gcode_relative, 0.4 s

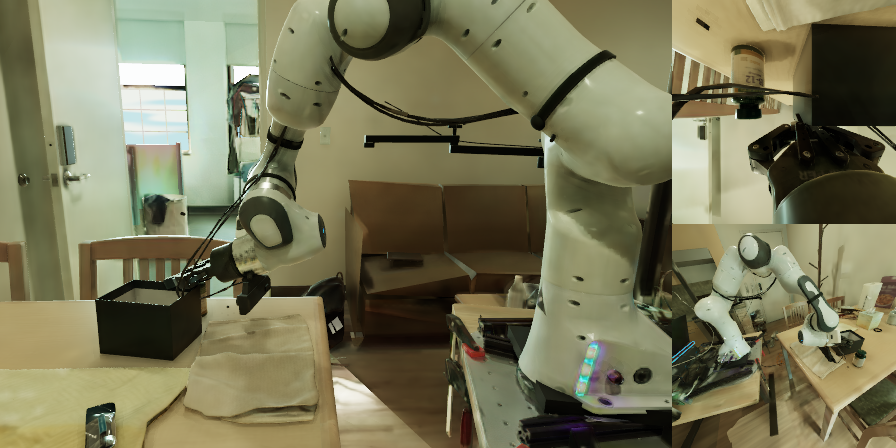R 720 -191 110, 93 1 -37, -1 100 0, 3. Camera 249 616 434, 15 -96 -22, -99 -16 2

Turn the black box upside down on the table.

G91 G1 X3.7 Y5.5 Z35.3 A8.1 B2.1 C-1.2 S0.4
